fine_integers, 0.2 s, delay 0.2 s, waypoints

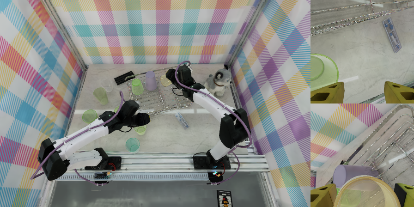R 449 -99 232, 82 26 -51, -18 -73 -66, 58. L 198 68 165, 34 -52 -78, -4 -84 54, 39. Camera -161 -1 960, 50 1 -86, 0 -100 -1
44908,-9913,23197,-22431,6523,-11063,5819,19784,6807,16475,25308,832,4636,3920

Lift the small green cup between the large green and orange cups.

53913,-14346,17792,-28821,4771,-12238,1828,18271,8504,12936,30194,-3093,5342,4034
